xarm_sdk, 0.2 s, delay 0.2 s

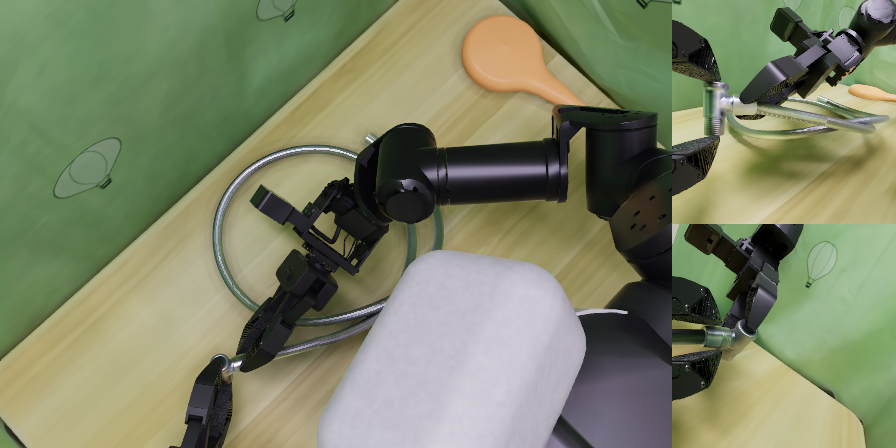R 265 106 110, -12 97 -21, 55 -11 -83, 24. L 274 141 108, 52 -77 -37, -33 22 -92, 54. Camera 155 39 1118, 15 -15 -98, -70 -71 0
right.set_servo_cartesian([264.7, 105.8, 110.4, -103.9, -31.3, 14.4])
right.set_gripper_position(220)
left.set_servo_cartesian([273.6, 140.7, 108.4, -112.0, -8.0, -142.8])
left.set_gripper_position(499)

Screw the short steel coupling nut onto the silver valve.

right.set_servo_cartesian([263.1, 106.9, 109.1, -93.6, -19.4, 10.8])
right.set_gripper_position(0)
left.set_servo_cartesian([275.0, 140.5, 106.8, -104.7, -3.8, -144.4])
left.set_gripper_position(119)
